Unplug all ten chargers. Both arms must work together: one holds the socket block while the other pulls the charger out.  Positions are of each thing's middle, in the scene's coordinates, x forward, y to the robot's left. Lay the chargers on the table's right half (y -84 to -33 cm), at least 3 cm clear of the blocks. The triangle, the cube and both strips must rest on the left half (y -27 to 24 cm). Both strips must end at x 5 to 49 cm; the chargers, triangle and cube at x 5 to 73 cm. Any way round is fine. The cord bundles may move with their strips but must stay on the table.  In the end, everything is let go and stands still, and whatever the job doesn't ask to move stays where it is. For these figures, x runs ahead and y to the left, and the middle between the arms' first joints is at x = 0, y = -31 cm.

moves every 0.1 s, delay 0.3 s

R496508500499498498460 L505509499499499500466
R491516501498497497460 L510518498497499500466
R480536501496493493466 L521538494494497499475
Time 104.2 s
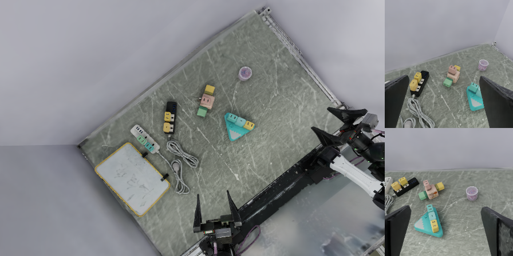C586 R612733279426503567566516573092 L518724217482491598598493517092

R471552501494489490492 L526552490492493500500
R463562501493486488495 L530562485491490501500
R459563502494484487500 L525567483490485501500
R455564502494483488500 L517569485489480501500
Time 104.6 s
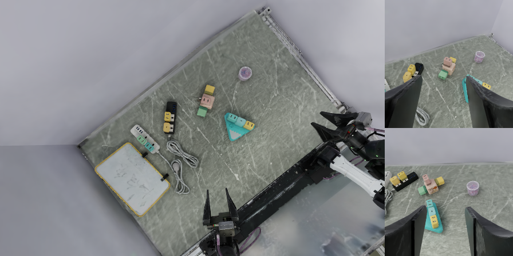C586 R609740280424509565565516574050 L524734219486498599599492514058

R453564502495482488500 L513571487489477501500
R453563501495481489500 L511570487490476500500
R453559501496481490500 L513567487492476498500
R454557501497482492500 L517566487492477497500
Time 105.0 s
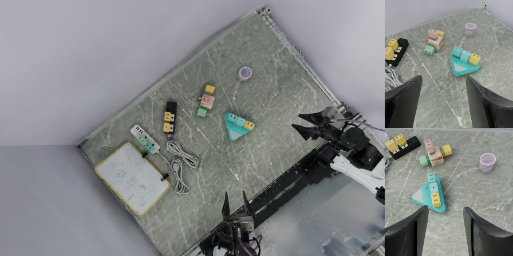C586 R598764281420530552558516580047 L542756213489510599599496511058

R455555500497482494500 L520570487492478497500
R459548499500485498500 L521570487492480497500
R463541499502488501500 L520569486494482497500
R470524499504492505500 L512550488498485496500
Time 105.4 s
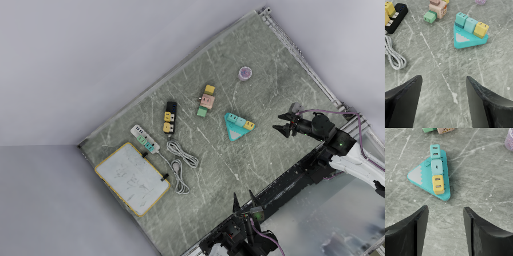C586 R586788281420550534548517586047 L552780210477524594597501523058

R476512501505495507500 L508528492502488493500
R482498502506497508500 L503501498506490492500
R487492502505497507500 L502489502508493493500
R490491501504498505500 L500485502507496497500
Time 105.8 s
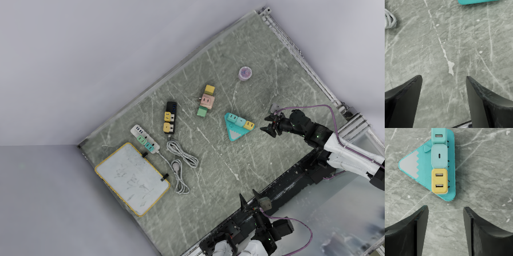C586 R579805281422558524541518589047 L561804206466537586594511533058

R493494500503498504500 L498486502506498500500
R494495500502498503500 L498486502505499502500
R494496500502498503500 L498486503505499502500
R495497499502498502500 L498486503505499502500
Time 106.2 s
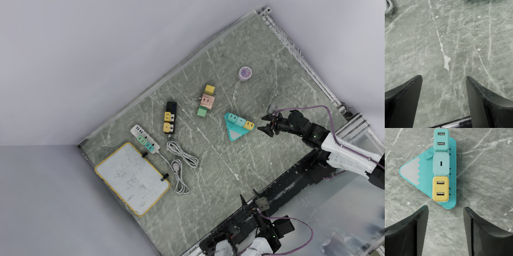C586 R576806281419554525539517590047 L562808205462538584592503540058

R495496499502498502500 L498486502505499502500
R495496499502498502500 L498486502505499502500
R495496499502498503500 L498486503505499503500
R495496499502498502500 L498486503505500503500
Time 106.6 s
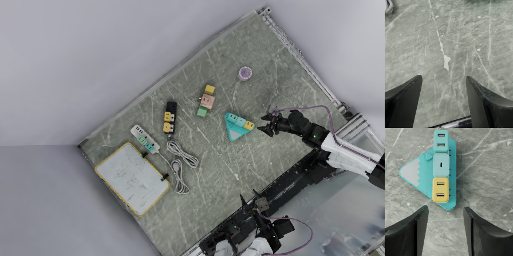C586 R576806281419554525539517590047 L562808205462538584591502540058

R495496499502498502500 L498486503505500503500
R495496499502498502500 L498486503505500503500
R495496499502498502500 L498486503505500503500
R495496499502498502500 L498486503505500503500
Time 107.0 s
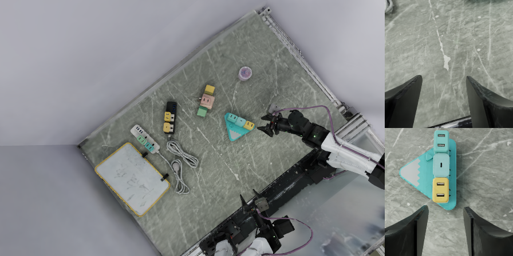C586 R576806281419553525539517591047 L562808205462539584591501541058

R495496499502498502500 L498486503505500503500
R495496499502498502500 L498486503505500503500
R496496499502498502500 L498486503505500503500
R496497499502499502500 L499487502504500503500
R498498499 L499488502503500502500
L499491501
L498495500
L498496500
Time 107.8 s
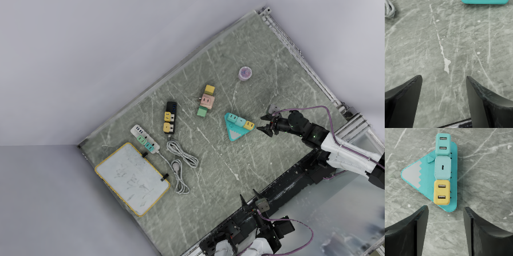C586 R575805281418552525538516591047 L562806205461536585591502541058

L499497500
L499497500
L499497500
L499497500
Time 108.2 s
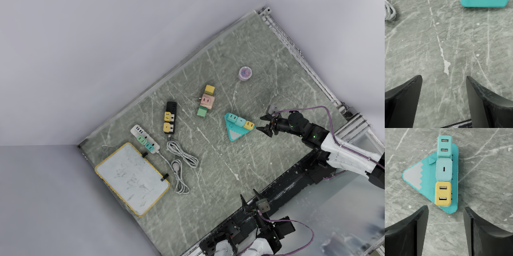C586 R574805281418551525537516591047 L562805205461535585591502541058

L499497500
L499497500
R498501500 L500497500
R496504500 L500497500
R492511500500502500500
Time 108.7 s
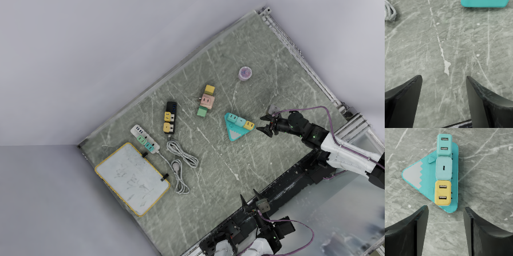C586 R575805281418552525537516591047 L561805205461534585591502541058

R488518500499503500500
R486528500499504499500
R485532502499505500500
R486531504499506501500
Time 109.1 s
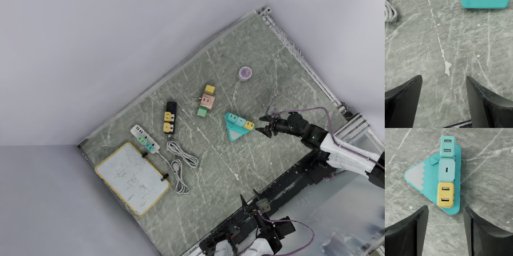C586 R574805280417550524536516592047 L561805205461534585591503541058

R485527506500505503500
R487518507500505504500
R489511507500504504500
R492503506500504504466
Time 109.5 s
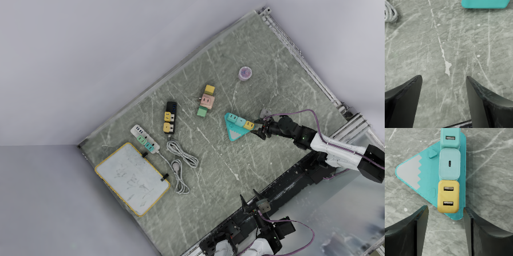C586 R570816278419554523537515592047 L561805205461534585591503541058

R494499505500503503466
R497499503499503502476
R498501503499503501487
R498500503499502501487
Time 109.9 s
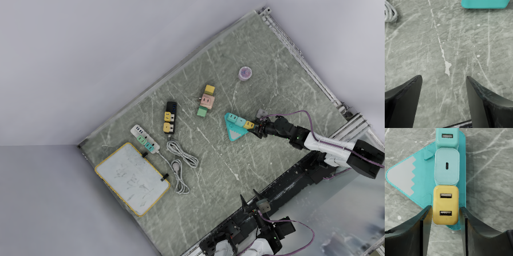C586 R568822279419552525538515591037 L561805205461534585591503541058

R498500503500502501487
R498500503
R498500503
R498500503
R498500503
R498495501
R498490498
R499478493
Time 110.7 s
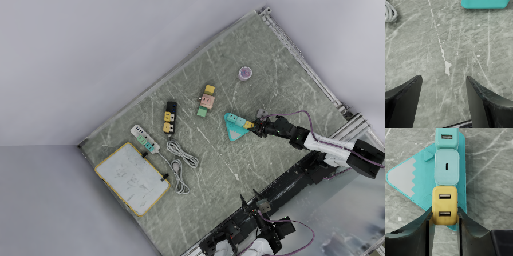C586 R567822279418552526539516591027 L561805205461534585591503541058

R499465487499500500490
R498461476499494501490
R495460468500489502490
R492469456500481503490
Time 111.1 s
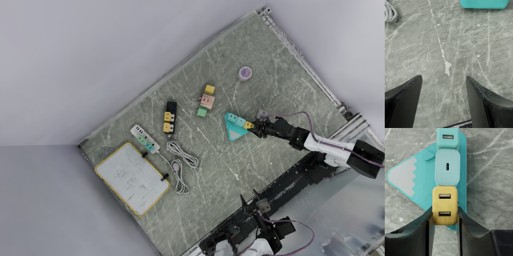C586 R567821278419552526539515591027 L561805205461534585591503541058

R491477446500475503490
R490481439500470504490
R490483434500466505490
R491483432500465506490
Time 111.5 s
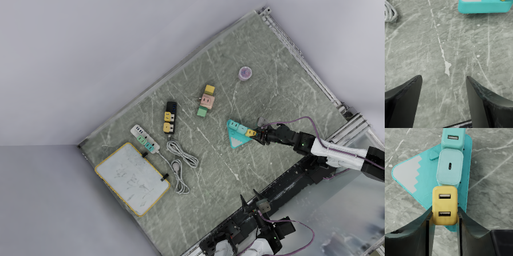C586 R568816270419555520533515593027 L561805205461534585591503541058

R492484431500464506490
R493486431499464506490
R494487431499464506490
R493493440499468505490
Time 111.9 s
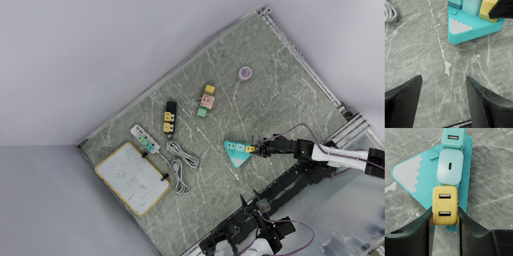C586 R567816249417556493502516599027 L561805205461534585591503541058

R492495448499471506490
R489497466498480508490
R487500478498486509490
R491502487498491507490
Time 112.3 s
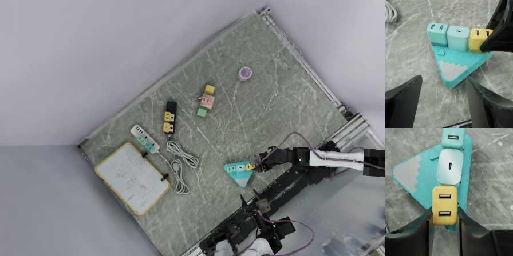C586 R568819230425558467472518594027 L561805205461534585591503541058

R495505490498493505490
R499502492498494503490
R501501492498494502490
R503500493499494501490
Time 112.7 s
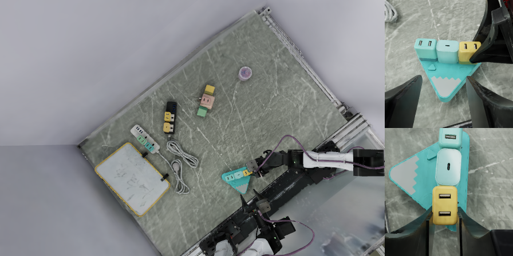C586 R565821225426554460462516591027 L561805205461534585591503541058

R504500493499495500490
R504500494499495500490
R504500494499495500490
R504500494499495500490
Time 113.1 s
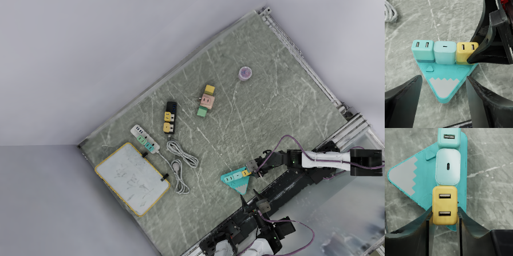C586 R564822224425552459461516591027 L561805205461534585591503541058

R504500494499495500490
R504500494499495500490
R504500495499496500490
R503501496499497500490
R502501497
R502500498
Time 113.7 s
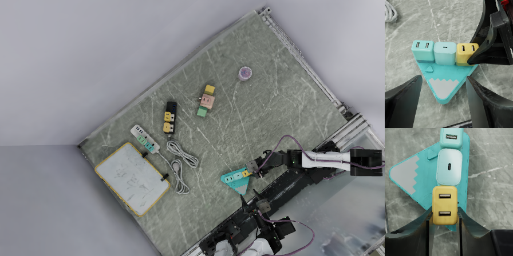C586 R564822224426551457459516590027 L561805205461534585591503541058

hold
hold
L499505502
L498510505500501500500
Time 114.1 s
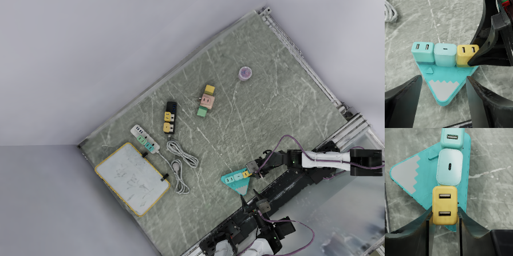C586 R565822223426551456458517589027 L561805205461534585591503541058

L495522509500503500500
L490535512500505501500
L489544515499505501500
L496545517499505500500
L505543517499506497500
L508542516498505497500
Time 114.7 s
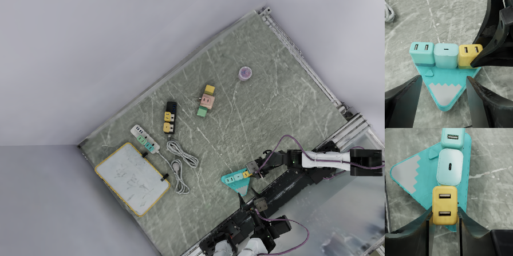C586 R565822223426551455457517589027 L558810207462532587592503539058

L508535513498505496500
L508526511499504495500
L501543489484509502500
L494564467468514511500
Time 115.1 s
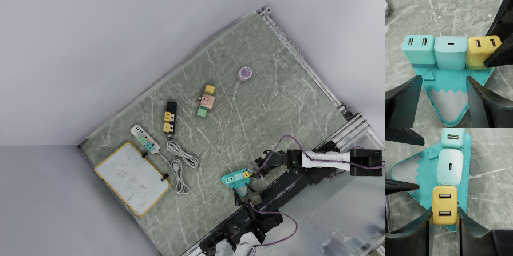C586 R565822223426551455457517589027 L556822210462532587592506538058

L486573455461515515500
L480580446455516517500
L474585437450517518500
L469593427443519521500
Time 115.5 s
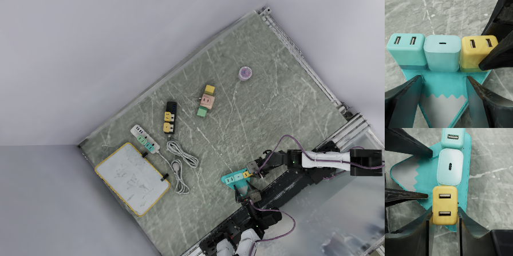C586 R565822223427551455457517589027 L558824213463531588592502538058

L469592427443519520500
L469592427444519520500
L470591428444519520500
L470590428444519520500
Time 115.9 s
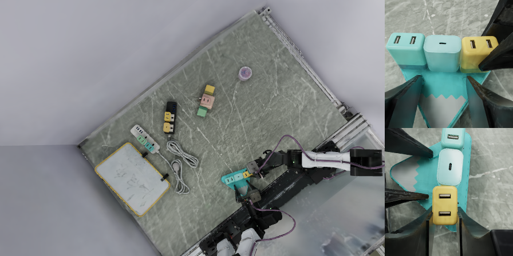C586 R565822223427551455457517589027 L558825213462531587592502539058

R484473503499506510490 L470591428444519520500
R469447505499511521490 L470591428444519520500
R464434506498511526490 L470590428444519520500
R460423507498510530490 L470590428444519520500
R456412508497507535490 L470591428444519520500
R453401509498506539490 L470591428444519520500
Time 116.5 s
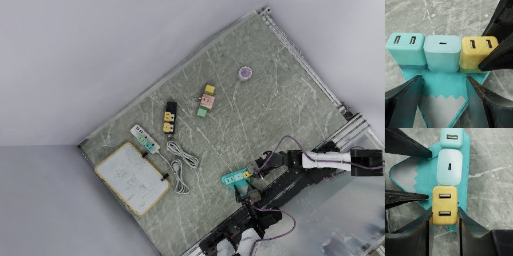C586 R565822223426551457459516590027 L558825213462531587592502539058

R451392509498505543490 L470590428444519520500
R451392509498505544490 L471590428444520520500
R452401508498505540490 L471590428443520520500
R454405508498504538490 L471590428443520520500
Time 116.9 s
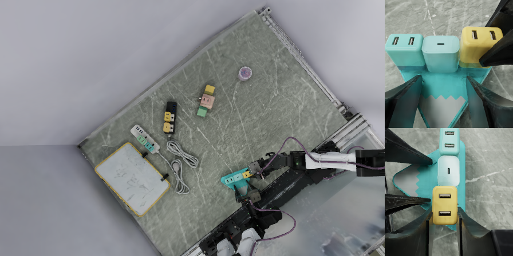C586 R564817223422548460462514591027 L557825213461530587592501540058

R456409508498504537490 L472590429443521519500
R456409508498504536490 L472590429443521519500
R456410507498504536490 L472590429443521519500
R456410507498504536490 L472590429443521519500
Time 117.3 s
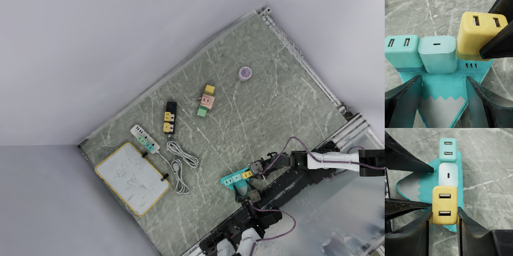C586 R563814223420544460461512591027 L557825213461530587591501541058

R457410507498504536490 L472590429443521519500
R457410507498504536490 L472590429443521519500
R457411507498504536490 L473590429443521519500
R457411507499504536490 L473590429443521519500
R458412507499504535490 L473590429443521519500
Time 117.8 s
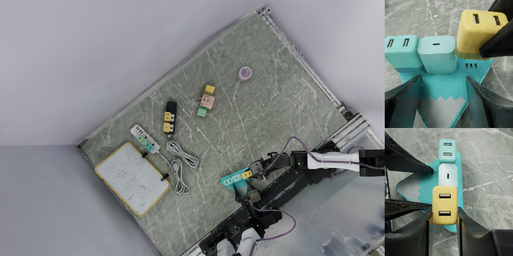C586 R563813223419543460461512591027 L557825213461530587591501541058

R458412507499504535490 L473590429443521519500
R458413507499504535490 L473590429443521519500
R458414507498504534490 L473590429443521519500
R459415507498504534490 L473590429443521519500
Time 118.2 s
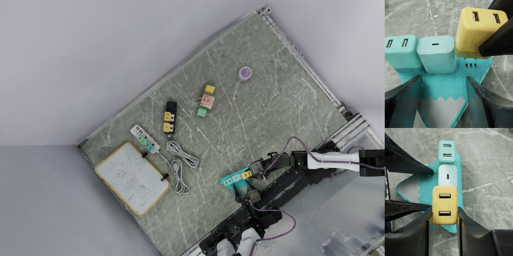C586 R562812223419542460461512591027 L557825213461530587591502541058

R459415507499504534490 L473590429443521519500
R460416507499504533490 L473590429443521519500
R460416507498504533490 L473590429443521519500
R460416507498504533490 L473590429443521519500
